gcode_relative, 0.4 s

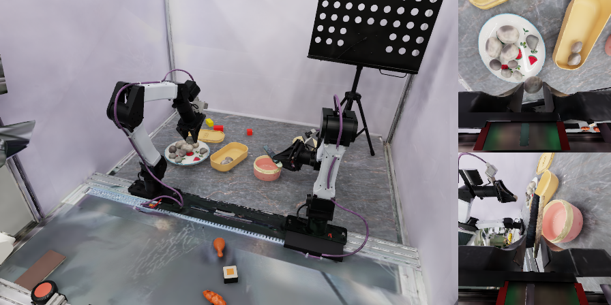R 246 -119 103, 30 94 -18, 33 -28 -90, 32. L 240 249 130, 36 -11 -93, -15 -99 6, 42. Camera -778 -256 817, 79 26 -56, 32 -95 0

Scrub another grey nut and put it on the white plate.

T1 G91 G1 X0.0 Y0.0 Z0.0 A0.0 B0.0 C0.0 S0.0
T2 G91 G1 X3.0 Y11.4 Z-26.8 A2.0 B-2.5 C23.7 S0.0
